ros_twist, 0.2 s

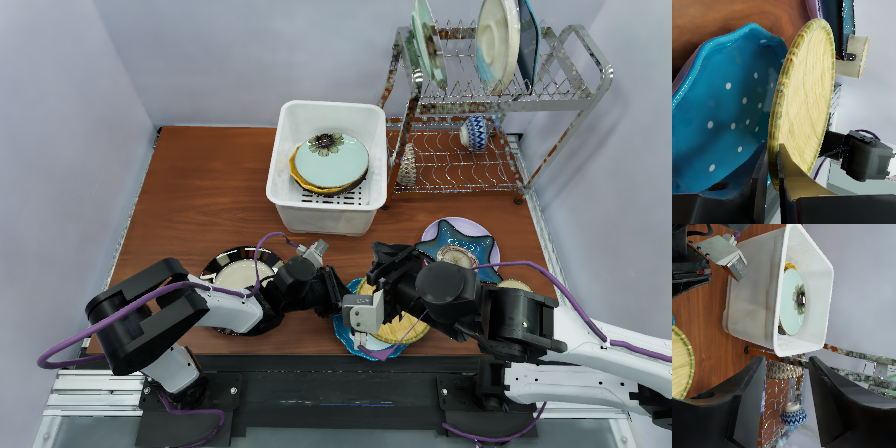R 175 -54 295, 60 68 -41, 48 10 87, 35. L 176 -39 70, 34 -81 -47, 1 -50 87, 7. Camera -114 27 875, 52 -2 -85, 0 -100 2

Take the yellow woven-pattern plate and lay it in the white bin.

right_twist: {linear: {x: 0.000, y: 0.000, z: 0.000}, angular: {x: 0.00, y: 0.00, z: 0.00}}
right_gripper: {position: 0.036}
left_twist: {linear: {x: -0.002, y: 0.002, z: -0.001}, angular: {x: 0.04, y: 0.02, z: 0.00}}
left_gripper: {position: 0.000}
